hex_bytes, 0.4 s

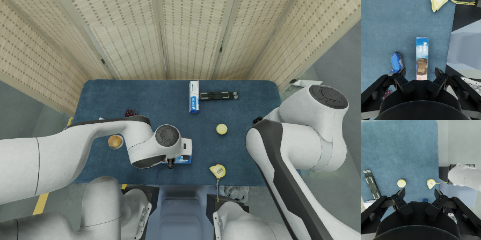R 280 581 139, -3 100 -5, -14 -5 -99, 85. L -53 743 117, -3 100 -1, -1 -1 -100, 85. Camera 874, -1 93 38, 100 1 0

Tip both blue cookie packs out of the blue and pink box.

80080080080080080000580780578D7FE7ED7F8000
